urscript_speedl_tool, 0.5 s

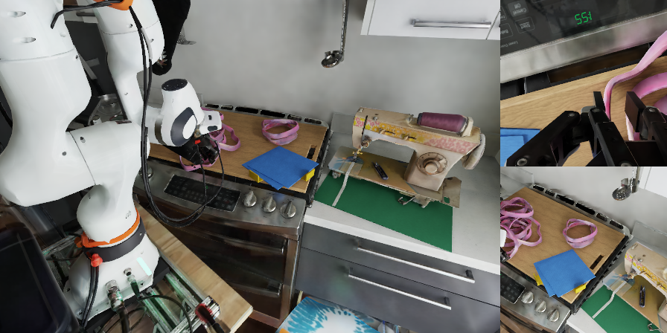R -164 538 794, 12 93 35, -80 -12 59, 28. Camera 646, -1 59 81, 100 2 0

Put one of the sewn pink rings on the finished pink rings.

speedl(in_tool([0.000, 0.000, -0.001, 0.00, 0.01, -0.01]), a=5)
rq_move(173)
